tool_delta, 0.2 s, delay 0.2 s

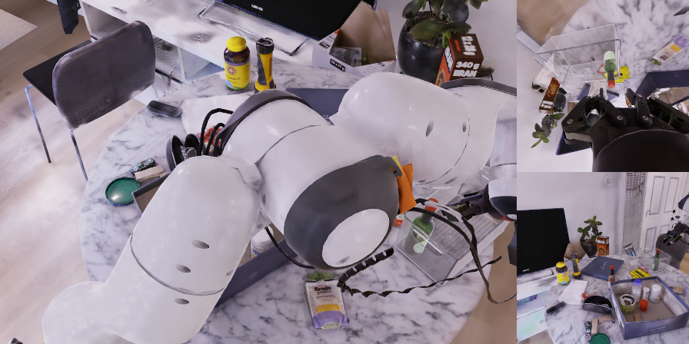R 390 802 592, -26 82 51, -89 0 -46, 58. Camera 1039, 0 76 65, 100 0 0

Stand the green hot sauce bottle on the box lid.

R506499500498501499499
